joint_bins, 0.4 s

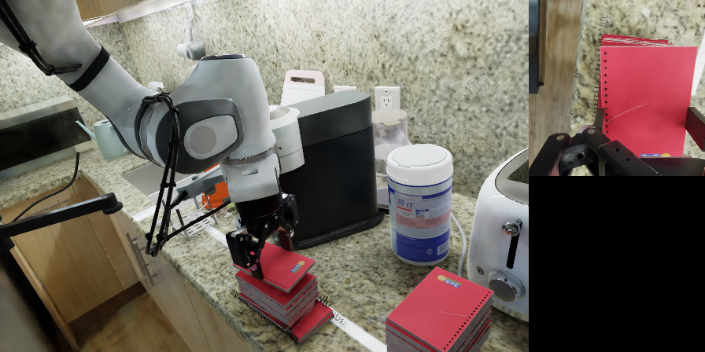R joints 24 24 -15 -126 10 149 80, 544 81 105, 0 0 -100, 98 18 0, 76. Camera 302 -333 498, 48 76 -43, 77 -60 -20

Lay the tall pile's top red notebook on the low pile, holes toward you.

129 134 128 129 132 132 137 105
